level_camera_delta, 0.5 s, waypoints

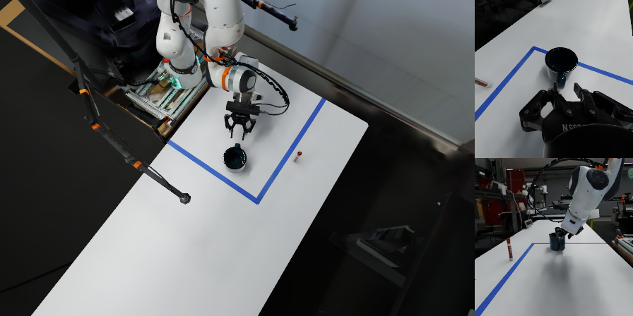R 4 1214 466, -14 70 -70, -98 -1 18, 48. Camera 1310, 0 96 29, 100 0 0

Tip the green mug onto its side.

R501534473502502499499
